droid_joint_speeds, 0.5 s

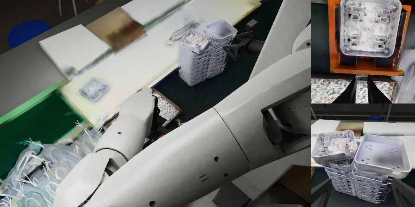R joints 45 -3 -3 133 -4 -19 1, 361 -241 240, 94 1 -35, 1 -100 0, 89. L joints 43 60 -87 -109 -40 -28 68, 334 233 69, -19 2 -98, -8 100 4, 16. Camera -11 562 980, 41 -40 -82, -70 -71 0

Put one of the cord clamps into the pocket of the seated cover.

[0.00, 0.00, 0.00, 0.00, 0.00, 0.00, 0.00, 0.01, -0.21, 0.02, -0.03, -0.21, -0.06, 0.07, 0.13, 0.88]
